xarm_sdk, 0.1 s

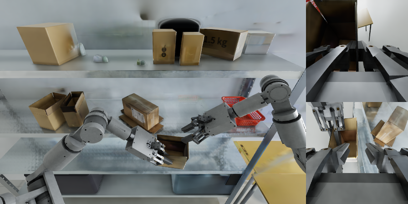R 542 -135 189, 21 65 -73, 98 -16 14, 40. L 475 -62 108, 4 -70 -72, -97 16 -20, 4. Base. Camera 100 1 652, 83 0 -55, 0 -100 0
right.set_servo_cartesian([542.0, -135.2, 189.1, 168.9, -42.0, 88.3])
right.set_gripper_position(456)
left.set_servo_cartesian([475.5, -62.1, 108.4, -164.2, -41.9, -109.9])
left.set_gripper_position(44)
base.move(0.0, 0.0, 0.0)

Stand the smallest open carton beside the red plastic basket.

right.set_servo_cartesian([546.3, -126.7, 181.5, 168.5, -42.0, 88.7])
right.set_gripper_position(464)
left.set_servo_cartesian([475.3, -62.2, 108.4, -164.1, -41.9, -110.0])
left.set_gripper_position(38)
